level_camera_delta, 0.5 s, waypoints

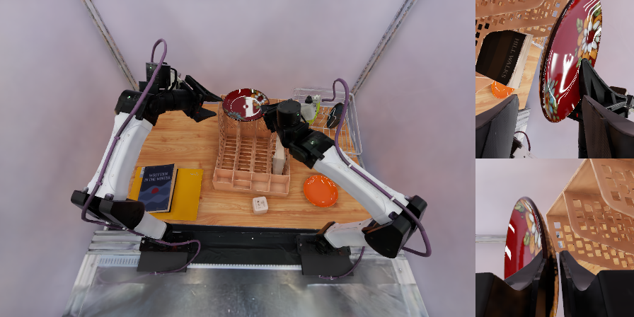R 86 488 487, -10 25 96, 38 90 -19, 10. L -81 456 469, 63 51 59, 44 -86 27, 47. Camera 855, -1 86 51, 100 1 0

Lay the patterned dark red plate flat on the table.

R500500500500500500490 L545531489487510493499
